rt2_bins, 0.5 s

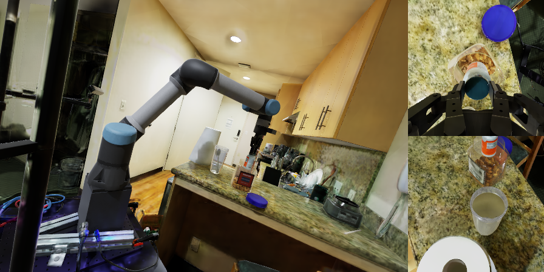R 702 -173 244, 0 1 -100, -98 -18 0, 36. Camera -222 -683 368, 69 71 -12, 71 -64 28

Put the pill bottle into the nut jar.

0 128 128 108 128 128 128 255
